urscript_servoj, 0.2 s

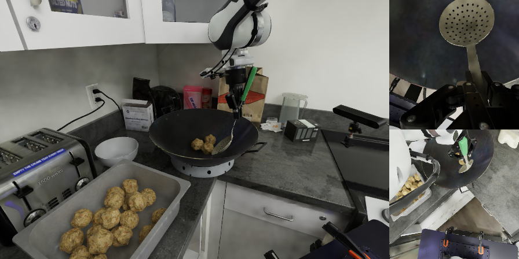R joints -10 17 5 -108 -5 112 148, 558 -69 222, -21 -3 -98, 45 -89 -7, 17. Camera 47 362 492, 80 -39 -46, -44 -90 1
servoj([-0.1763, 0.2938, 0.0835, -1.8859, -0.0917, 1.9635, 2.5881])
rq_move(206)

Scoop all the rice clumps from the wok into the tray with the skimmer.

servoj([-0.1788, 0.2985, 0.0700, -1.9446, -0.1072, 2.0866, 2.5908])
rq_move(255)
